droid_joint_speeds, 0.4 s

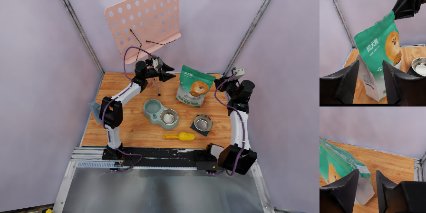R joints -17 64 58 3 -34 -1, 380 -327 334, 96 29 -5, 29 -96 -2, 31. L joints -25 111 92 34 57 -2, 424 -53 345, 12 -98 14, -97 -15 -18, 44. Camera -177 9 941, 51 2 -86, 2 -100 -1

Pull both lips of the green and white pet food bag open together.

[0.05, -0.12, -0.06, -0.06, 0.04, -0.01, 0.64, 0.00, 0.00, 0.00, 0.00, 0.00, 0.00, 0.49]
